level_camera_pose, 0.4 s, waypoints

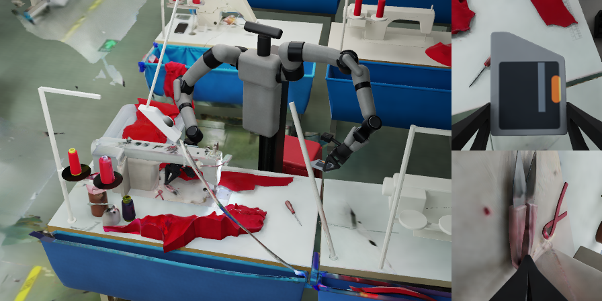R -264 1580 1959, -46 72 -51, -49 -69 -54, 0. L 424 1406 1854, -54 83 13, 47 16 87, 68. Camera 1600, 0 58 81, 100 0 0
R434895740454572449451431446000 L606852713446583513547516587068

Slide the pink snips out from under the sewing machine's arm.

R432897749449579467433439457000 L606852713446583513547516587027
